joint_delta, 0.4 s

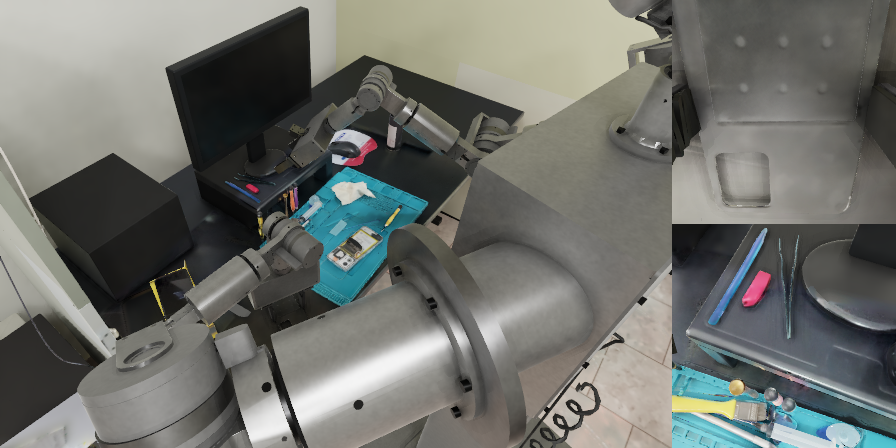R joints 147 -89 -109 -60 13 74 -2, 664 -23 220, 58 40 -71, 57 -82 0, 95. L joints 41 75 -13 -85 -50 94 -73, 397 179 10, 0 0 -100, -19 -98 0, 72. Camera -153 475 958, 53 -44 -72, -63 -78 1

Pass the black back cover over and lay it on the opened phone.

R500500500500500500500501 L512522413496494504492497
